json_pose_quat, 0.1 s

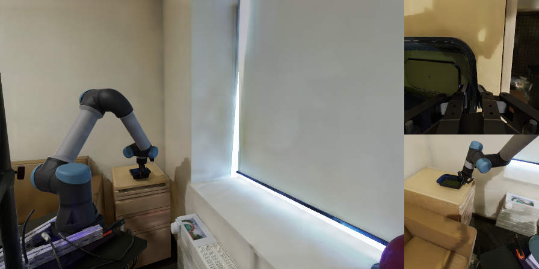R 613 239 42, 16 22 -96, -58 -77 -27, 9. Camera -458 -813 531, 88 45 -13, 46 -89 1
{"arm": {"position": [0.613, 0.239, 0.042], "rotation": [0.132, -0.939, 0.314, -0.044], "gripper": 0.009}}

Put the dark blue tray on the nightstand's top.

{"arm": {"position": [0.613, 0.239, 0.026], "rotation": [0.131, -0.939, 0.314, -0.043], "gripper": 0.000}}
